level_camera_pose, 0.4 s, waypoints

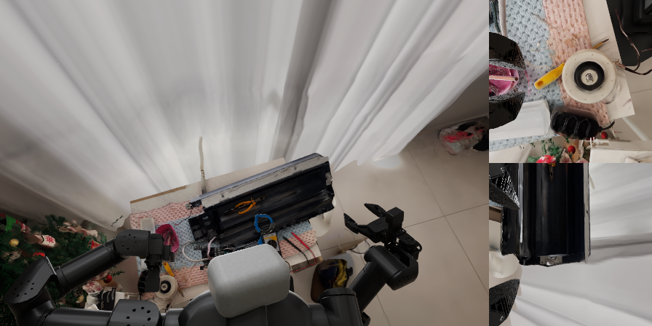R 436 1099 310, -36 58 73, 91 5 41, 92. L -305 1226 131, -10 99 -4, -99 -10 -1, 30. Camera 1312, 1 91 41, 100 -1 0
R609775328464558573591505541092 L424807283490599496401490499030

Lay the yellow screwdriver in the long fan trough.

L422808281489599493401489497031
